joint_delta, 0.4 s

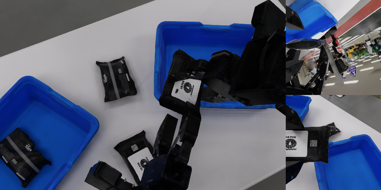R joints -24 -53 40 -124 -134 -10 -65, 460 -143 200, 46 27 -84, -59 -62 -52, 65. L joints -7 26 -58 -108 80 -13 10, 410 -107 204, 75 -65 -13, -19 -41 89, 65. Camera 214 66 810, 39 -18 -90, -42 -91 0

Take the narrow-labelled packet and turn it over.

R500500500500500500500459 L439421504602515523493495
